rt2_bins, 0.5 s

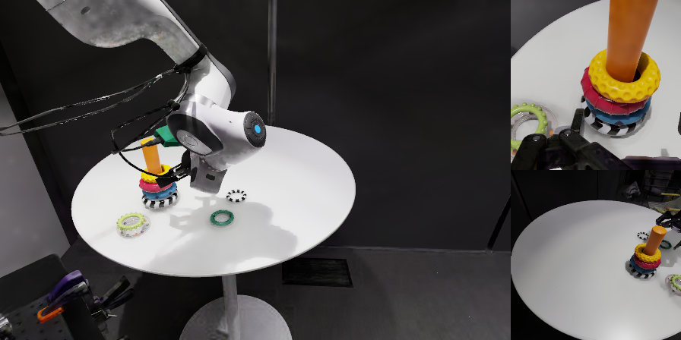R 491 162 109, -13 81 -57, 99 16 2, 88. Camera 170 -488 518, 60 62 -50, 71 -70 -1

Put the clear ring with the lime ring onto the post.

0 79 121 102 128 129 127 0
